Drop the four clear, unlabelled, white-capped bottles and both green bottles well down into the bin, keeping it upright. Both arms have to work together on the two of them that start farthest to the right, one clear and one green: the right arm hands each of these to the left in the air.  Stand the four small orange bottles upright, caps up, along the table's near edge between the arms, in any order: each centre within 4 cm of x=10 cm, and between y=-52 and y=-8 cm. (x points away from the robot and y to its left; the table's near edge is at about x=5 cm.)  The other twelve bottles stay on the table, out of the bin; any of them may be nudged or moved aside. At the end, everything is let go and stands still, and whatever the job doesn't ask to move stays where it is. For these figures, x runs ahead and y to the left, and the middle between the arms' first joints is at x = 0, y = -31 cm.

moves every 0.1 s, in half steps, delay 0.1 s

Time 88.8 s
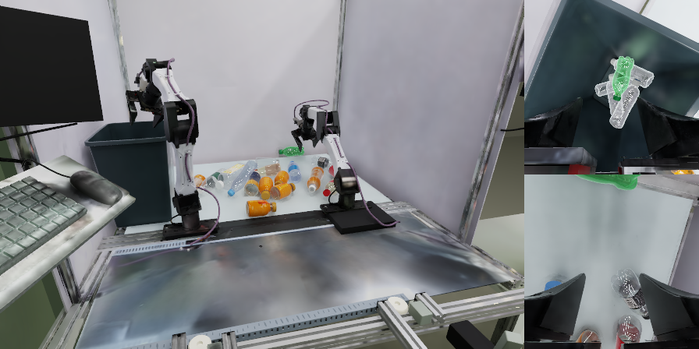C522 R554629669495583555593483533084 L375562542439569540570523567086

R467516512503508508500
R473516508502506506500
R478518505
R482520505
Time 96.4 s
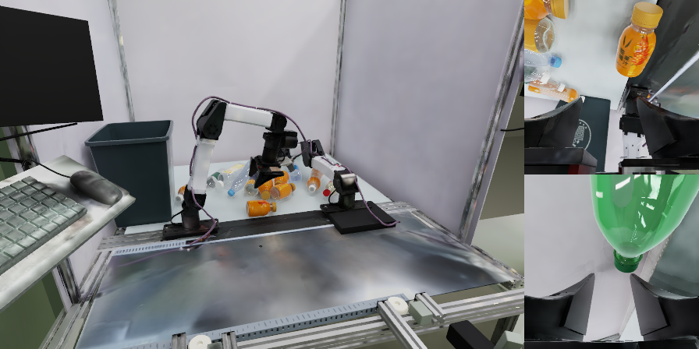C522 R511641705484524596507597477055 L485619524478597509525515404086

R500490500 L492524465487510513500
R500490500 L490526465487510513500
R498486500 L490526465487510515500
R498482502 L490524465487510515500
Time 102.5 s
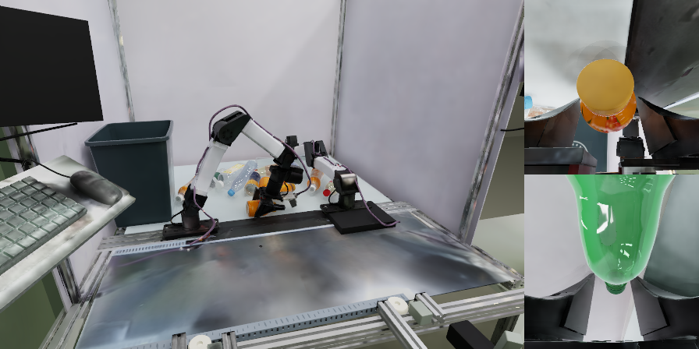C522 R521645708490527596504596474055 L485648516468595501517507402086

R498514498
R498512498
R498512498
R498512498
R498512498
R498512498
R500512498
R500510498
R500512498
R500512498
R500510498498502498460 L500500500502500500460
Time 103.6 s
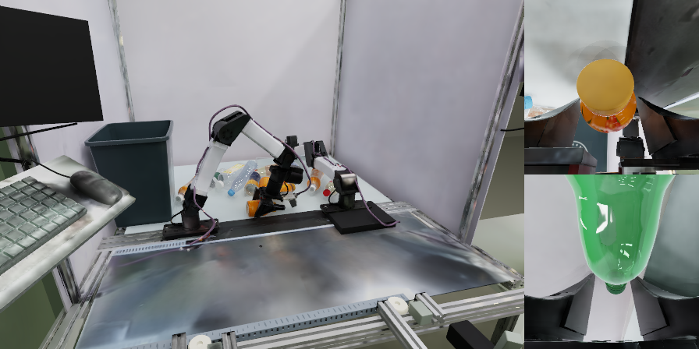C522 R521645708489526596504596474055 L485648516468595501517507402086

R500510498498502498460 L500500500502500500460
R500506498498502498460 L500500500502500500460
R500498500498500500472 L500500500500500500460
R500498498498500500472 L500500498500500500460
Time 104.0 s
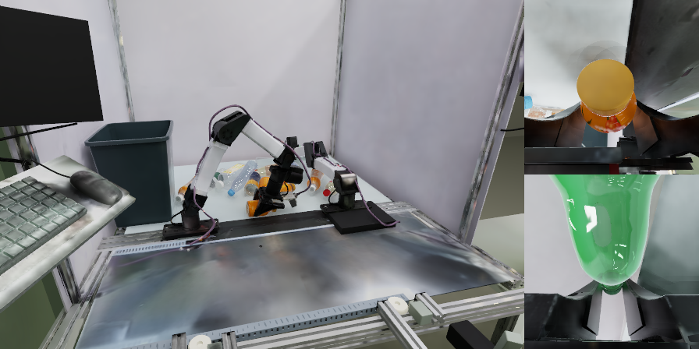C522 R521646707489527596504596473028 L485648516468595501517507402063

R500498500498500500472 L500500498500500500460
R500482498 L500486500
R500464498500500500490 L502470500
R501432490 L504436498502500498490
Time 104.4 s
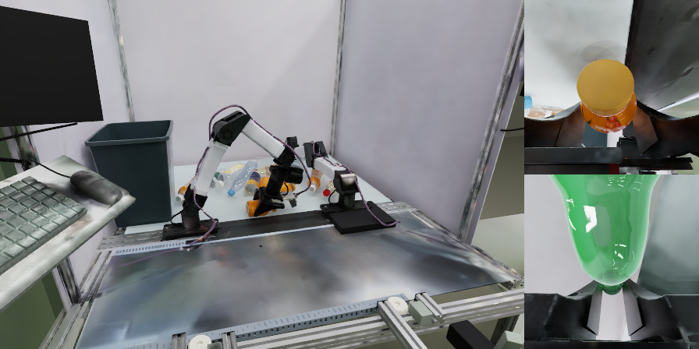C522 R521647707489527596504596474028 L485648516468595501517507402063

R501400482 L508404499504500494490
R504378470 L512376501507502486490
R504358464508500501490 L510358499509502483490
R504354470514500503490 L500370496507502484490
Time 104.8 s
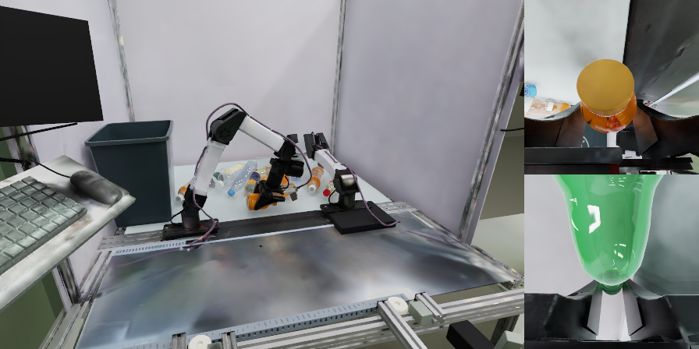C522 R522646703490535593507594465028 L486638517469595501518507402063

R501352490524502505490 L496410494505502490490
R498352500528502508490 L490436493
R498366500528502508490 L492452494502502496490
R502382496524502505490 L500452496504502494490
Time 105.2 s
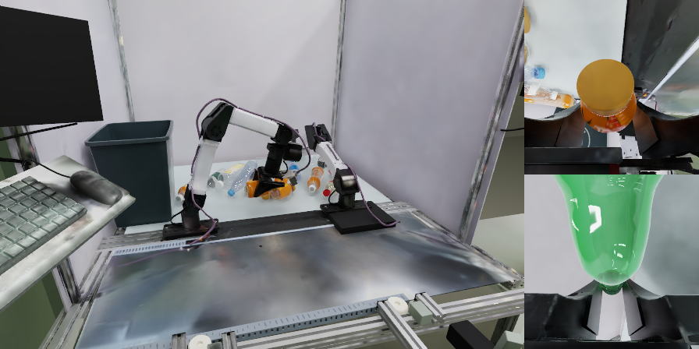C522 R524640698491537592507593463028 L485626516473596503518508402063

R502376496524502505490 L504458498505502490490
R500368498526502508490 L506464498505502490490
R500362498528502508490 L506470498505502490490
R500360500528502508490 L508474499504502492490
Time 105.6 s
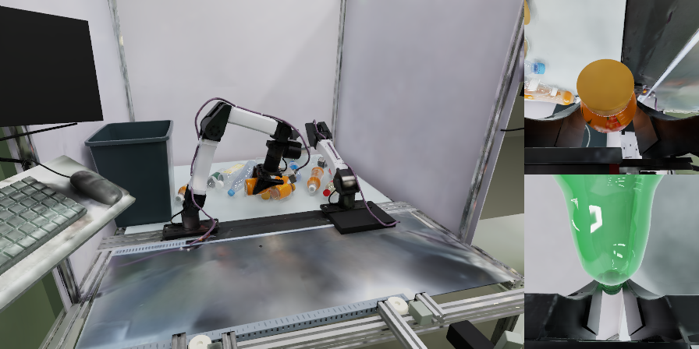C522 R525640695491540591508592461028 L485624516473596503518508402063

R500364498528502508490 L510476501504502492490
R500370498528502508490 L510476501505502490490
R500378502526502508490 L510478501504502492490
R498380508526502508490 L506484500504502494490
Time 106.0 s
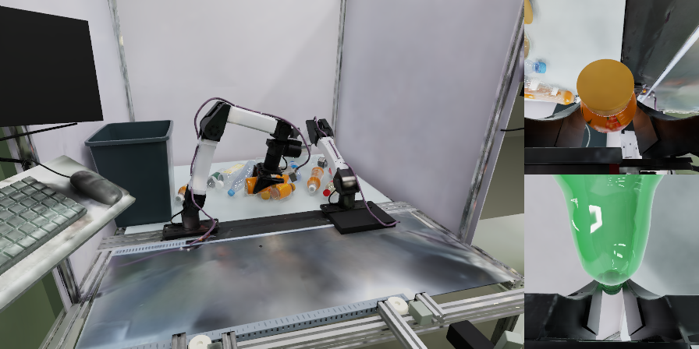C522 R525637693491539592508592462028 L485622516475597504518508402063

R495384512526502508490 L504492500
R495386512526502508490
R495386512526502508490 L498504502
R495386512526502508490 L498504502
